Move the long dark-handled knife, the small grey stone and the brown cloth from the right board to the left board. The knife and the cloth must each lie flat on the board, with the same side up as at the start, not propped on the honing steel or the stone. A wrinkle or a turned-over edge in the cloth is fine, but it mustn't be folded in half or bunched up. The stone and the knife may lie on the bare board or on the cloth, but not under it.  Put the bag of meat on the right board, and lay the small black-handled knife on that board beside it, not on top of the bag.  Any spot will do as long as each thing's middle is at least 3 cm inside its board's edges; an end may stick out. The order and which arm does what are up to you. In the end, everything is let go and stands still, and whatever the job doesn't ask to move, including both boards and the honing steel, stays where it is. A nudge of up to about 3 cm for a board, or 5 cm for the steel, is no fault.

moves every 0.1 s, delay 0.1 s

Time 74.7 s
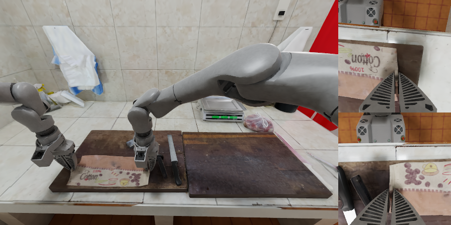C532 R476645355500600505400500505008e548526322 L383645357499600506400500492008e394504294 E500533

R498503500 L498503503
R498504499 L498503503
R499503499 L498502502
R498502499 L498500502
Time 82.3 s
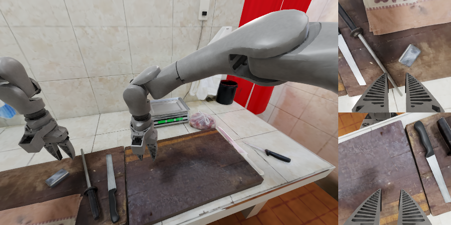C534 R478634354500600505400500507047e552523319 L385635357499600507400499493047e396502289 E500533

B514482483
B514482483
B514482483
B514482483
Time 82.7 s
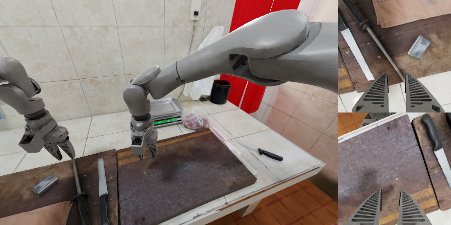C532 R484630352500600505400500507047e559519317 L391631355499600507400499493047e402499287 E500533

B514482483
B514482483
B514482483
B514482483
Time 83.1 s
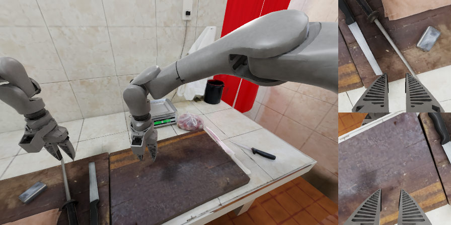C533 R479631354500600505400500507047e553519319 L386632357499600507400499493047e397499289 E500533

B514482483
B514482483
B514482483
B514482483
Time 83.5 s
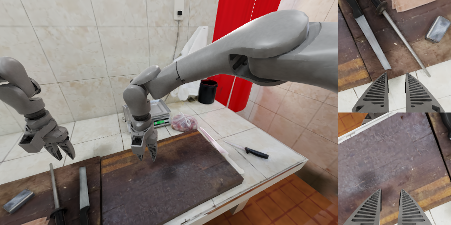C533 R478631357500600505400500507047e553520322 L386632361499600507400499494047e396500293 E500533

B514482483
B514482482
B515482482
B515482483
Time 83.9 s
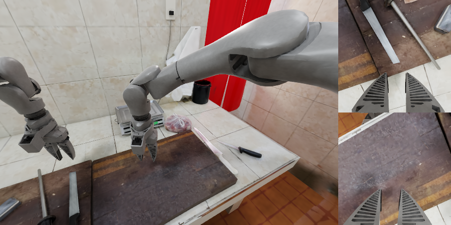C533 R476631354500600505400500507047e550519319 L383632358499600507400499494047e393499290 E500533

B515482483
B514482483
B514482483
B514482483
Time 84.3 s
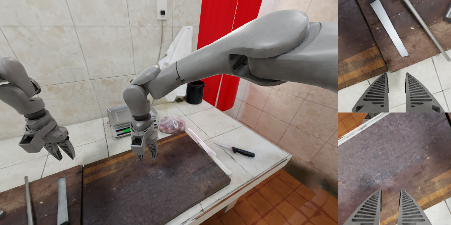C532 R477629353500600505400500506047e551517319 L384629357499600507400499493047e395497288 E500533

B514483483
B514483483
B514483483
B515482483
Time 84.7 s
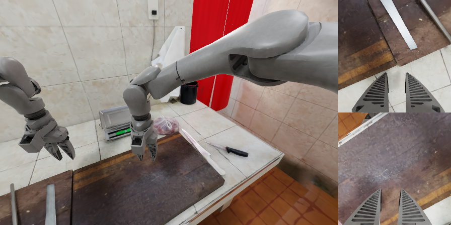C533 R479630354500600505400500506047e554519320 L386631356499600507400499492047e398499288 E500533

B515482483
B515482483
B515482483
B514482483
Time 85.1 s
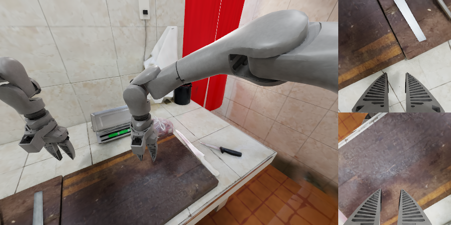C532 R483628356500600505400500506047e558516322 L391628358499600507400499492047e402496290 E500533

B514483483
B514483483
B514483483
B514483483
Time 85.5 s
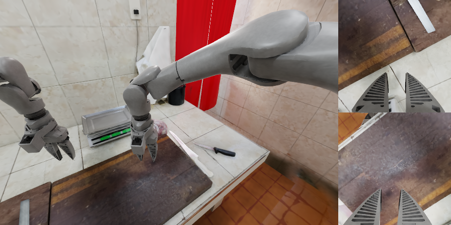C533 R478631354500600505400500507047e553519319 L385631358499600507400499493047e396499289 E500533

B515482483
B515482482
B515482483
B515482483
